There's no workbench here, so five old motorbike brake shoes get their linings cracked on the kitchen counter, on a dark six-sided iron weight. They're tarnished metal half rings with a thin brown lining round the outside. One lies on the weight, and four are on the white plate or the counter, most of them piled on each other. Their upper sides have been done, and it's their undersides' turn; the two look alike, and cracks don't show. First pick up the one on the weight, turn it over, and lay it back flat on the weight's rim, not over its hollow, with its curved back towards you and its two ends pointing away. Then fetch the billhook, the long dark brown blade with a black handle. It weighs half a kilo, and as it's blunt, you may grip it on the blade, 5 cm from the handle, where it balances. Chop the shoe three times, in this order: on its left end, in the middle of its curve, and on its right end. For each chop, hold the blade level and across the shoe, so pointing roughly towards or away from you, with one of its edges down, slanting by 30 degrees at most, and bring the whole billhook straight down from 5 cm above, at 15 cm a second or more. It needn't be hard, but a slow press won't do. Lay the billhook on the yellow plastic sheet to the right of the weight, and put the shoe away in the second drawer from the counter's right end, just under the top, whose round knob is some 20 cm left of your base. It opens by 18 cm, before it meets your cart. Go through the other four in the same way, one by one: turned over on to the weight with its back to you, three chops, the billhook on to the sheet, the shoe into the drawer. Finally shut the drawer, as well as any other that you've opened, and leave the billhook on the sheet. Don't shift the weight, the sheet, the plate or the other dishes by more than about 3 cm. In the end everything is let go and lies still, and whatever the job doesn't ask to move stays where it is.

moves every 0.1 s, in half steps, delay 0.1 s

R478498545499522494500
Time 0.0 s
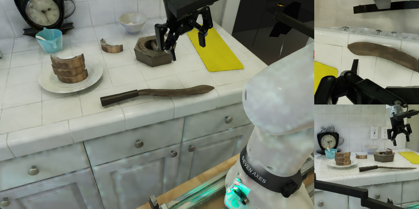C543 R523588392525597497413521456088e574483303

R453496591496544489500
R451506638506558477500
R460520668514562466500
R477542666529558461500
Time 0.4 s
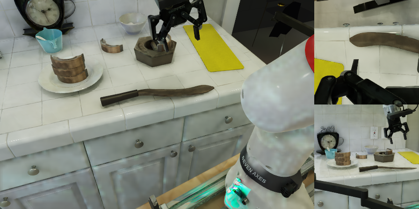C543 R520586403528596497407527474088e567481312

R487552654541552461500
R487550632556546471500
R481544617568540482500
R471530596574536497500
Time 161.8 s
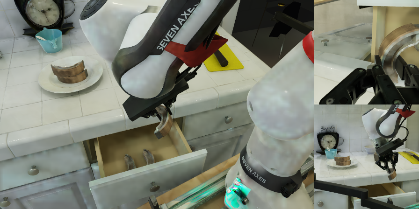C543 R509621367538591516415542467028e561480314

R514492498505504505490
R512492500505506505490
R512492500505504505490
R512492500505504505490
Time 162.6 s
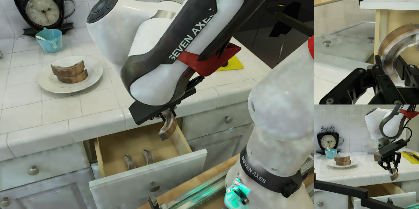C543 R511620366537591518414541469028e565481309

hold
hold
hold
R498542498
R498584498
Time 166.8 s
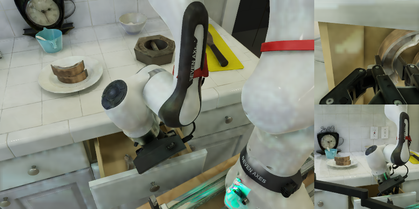C543 R510666366536591518414540468028e531499371

R502498498500500500512
R503498496500500500506
hold
hold
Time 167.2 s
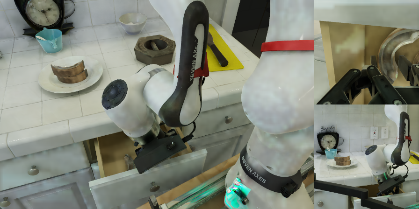C543 R511665366536591519414541468040e531499370

hold
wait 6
R498462500
R498426500
R502376502
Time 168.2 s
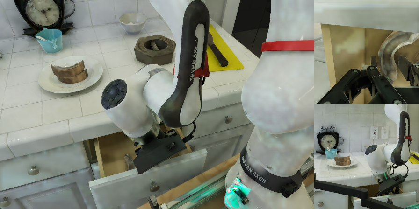C543 R510664365537591518414540469040e532497367

R506338509
R513342519504494501500
R518356525508492501500e599424237
R519374530510492502500
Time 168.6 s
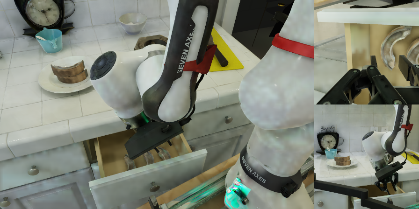C543 R508646362538592513413540470040e542485347

R517386527510490502500
R496388524496476501515
R476384522483462503515
R450414528466446506512
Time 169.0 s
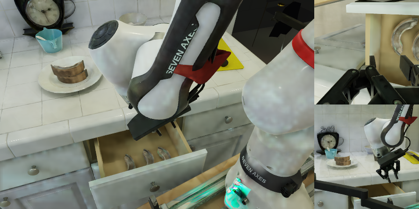C543 R509630365537592517415540467048e554480319

R434446529456434508500
R426472530447428511500
R424486529441428512500
R417488532438428517500
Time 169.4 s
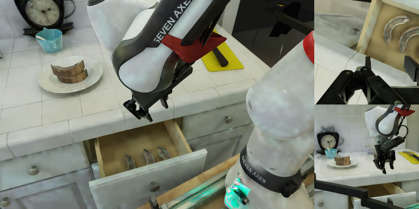C543 R503620370528595513426530440055e562480314

R413486535435428521500
R411480541439430526500
R410476547440432530500
R407472555443432535500
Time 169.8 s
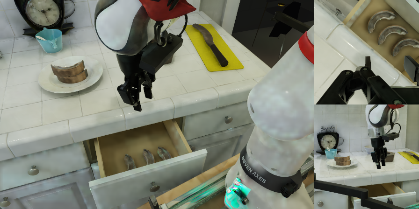C543 R493617375516599495451504413055e559479323

R404470560446432539500
R396470571451432546500
R392470580456434551500
R388474594465436559500
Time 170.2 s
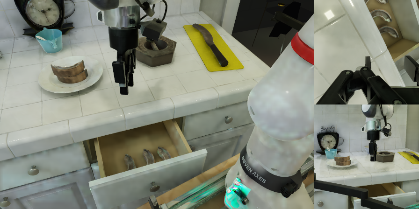C543 R479609383500596472489473405055e554480335

R386478604470436564500
R384482614480438568500
R385484622485440571500
R386490630493444572500
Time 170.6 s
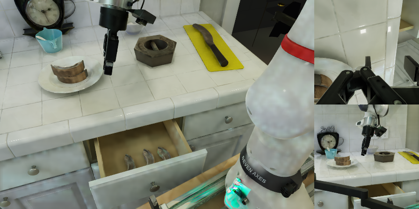C543 R464603395481589460528465410055e548483347

R387494634501446575500
R386498638506448578500
R386500638510448579500
R416506605506464558500
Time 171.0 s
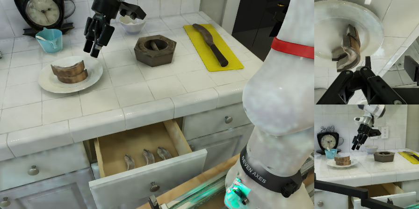C543 R448598412461580455560485421055e542489360

R447512570500478535500
R473516540497488518500
R484514524496492511500
R489512516496494509500
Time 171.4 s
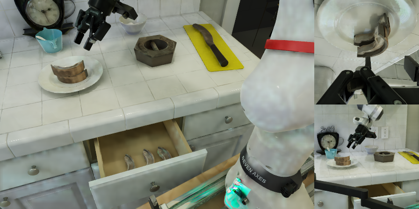C543 R441598421453574453569498428055e539494369

R495512517497496508500
R499514516497496506500
R500512512
R499508506
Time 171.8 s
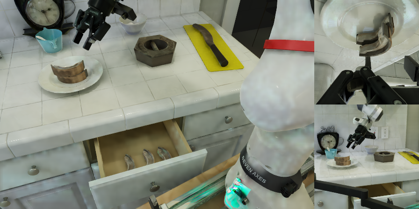C543 R440599422452573451571500430055e539496371

R498502502
hold
R499496496
R501496496
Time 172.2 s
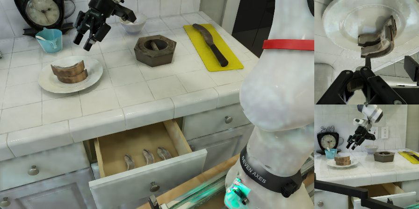C543 R440600423451572450572500430055e539497373

R505498497
R504498499
R504498499
R504498499
R504498499
R504498499
R504500499
R504500499
R504500499
R504500499
R505502497
R505502497
R505502497
R503502496
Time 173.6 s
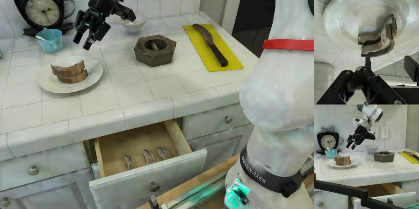C543 R440599423451572450572500430055e539497373

hold
hold
hold
hold
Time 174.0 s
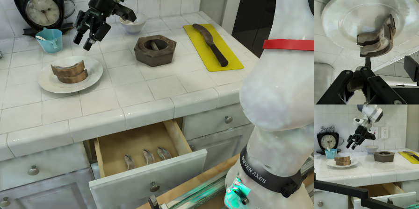C543 R440599423452572450571500430055e539497373

hold
R492514486486502512500
R486526473471502523500
R480536464459504535500
R476546465454502545500
R473554469457502545500
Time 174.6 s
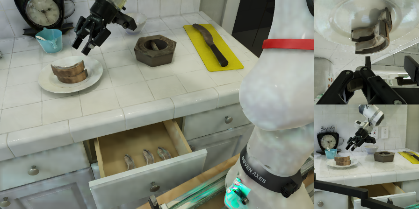C543 R439601419447564445570497429055e539498374

R468556474462502542500
R465554480474502532500
R462550487484502524500
R468530498493500517500
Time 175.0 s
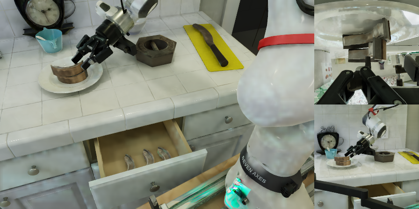C543 R438611412437542435570494429055e539506384

R473520503496500513500
R475506514500502512500
R476498520500502512500
R478498522502502513500
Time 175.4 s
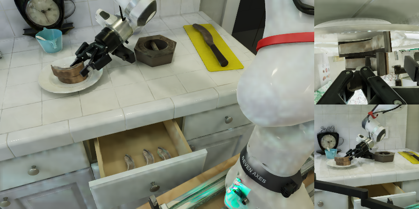C543 R437614409437539433571493430055e538509386

R478498521500502512500
R483500517500502510500
R488504512499502506500
R495504507
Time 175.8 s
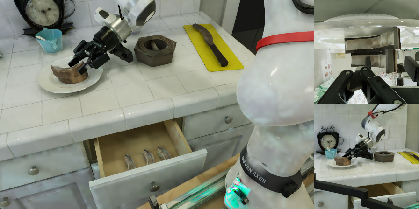C543 R434614411435537434570496429055e538511388

R497502504
hold
R500496498
R501496496
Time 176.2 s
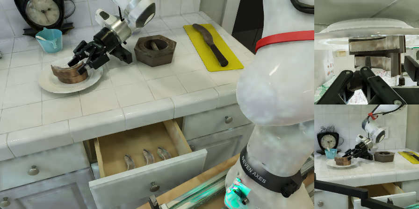C543 R434614412434536434570497429055e538512389

R503498496
R505498497
R505498497
R505498497
R505498497
R505498497
R505498497
R505498497
R505498497
R505498497
R505500497
R505500497
R502502498
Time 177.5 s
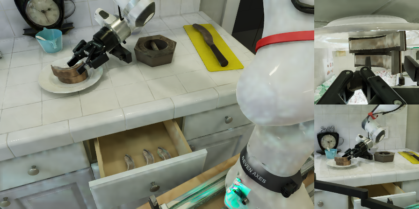C543 R433614412434536434570497429055e538512389

R502502498
hold
hold
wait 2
R500500502500500500460
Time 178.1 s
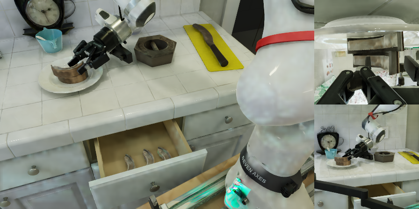C543 R434614412435536434570496429055e539512388

R500500502500500500460
R500500502500500500460
R498500500500500500460
R498500500500500500467
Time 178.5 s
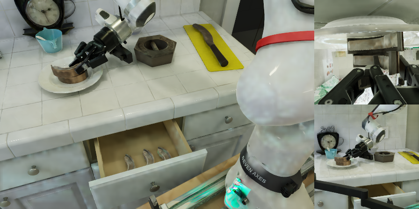C543 R434614412435536434570496429031e539512388

R498500500500500500471
R498500500500500500471
R498500500500500500471
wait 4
R502468500505500497490
R506434501509502495490
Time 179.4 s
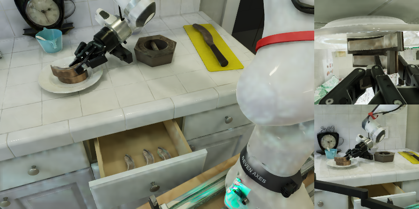C543 R434614412435536434570496429029e539511388

R528422503528504479490
R549424500547506462490
R572440496562508448490
R585452491571508442490
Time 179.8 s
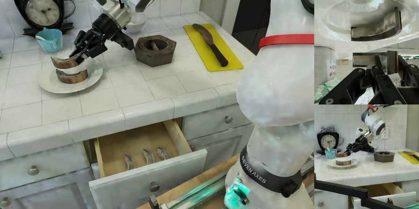C543 R436606415438551441568498427029e541502379

R599462491572510438490
R611470495570512437490
R621474505566518437490
R630478513564522436490
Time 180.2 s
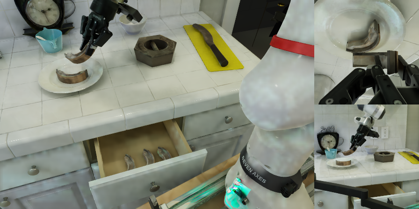C543 R448600415458585468565504424029e544487358

R634478522562524436490
R634478526560526435490
R629476529555528432490
R620476531553532432490
